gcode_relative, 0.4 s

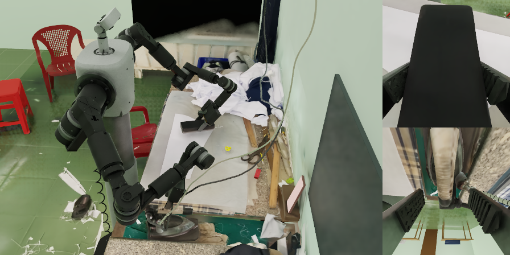R 327 -408 136, -34 -5 -94, 13 -99 0, 61. L 392 264 61, -61 -21 -76, -33 94 0, 74. Camera 541 -1560 1297, -9 82 -56, 99 10 0

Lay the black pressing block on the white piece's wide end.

T1 G91 G1 X0.0 Y0.0 Z0.0 A0.0 B0.0 C0.0 S61.2
T2 G91 G1 X-34.6 Y85.6 Z-16.2 A-0.1 B-0.3 C-18.1 S32.8
